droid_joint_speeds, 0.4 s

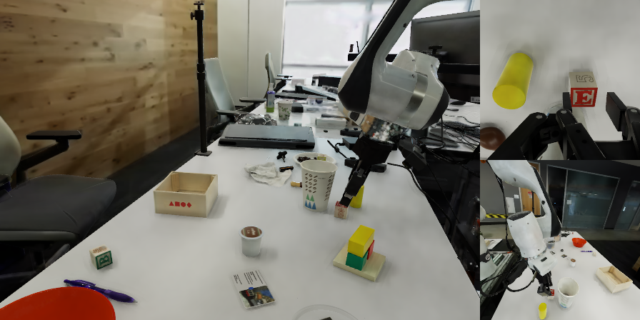R joints 5 8 -17 -154 76 177 -77, 393 -169 53, 28 -5 -96, 16 99 0, 41. Camera 448 577 400, 26 -90 -34, -96 -28 1

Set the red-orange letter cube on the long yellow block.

[-0.06, 0.13, 0.07, 0.10, 0.33, -0.01, -0.31, 0.53]
